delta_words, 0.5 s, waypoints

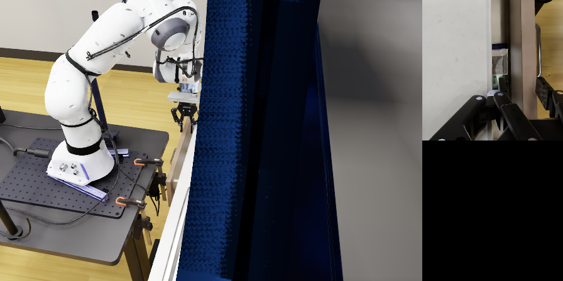R -103 1053 1216, -5 93 -37, -99 1 16, 40. Camera 1223, 0 68 74, 100 0 0

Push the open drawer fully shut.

R left 11 up 14 away 6 tipnear 3 tipright 6 close 1
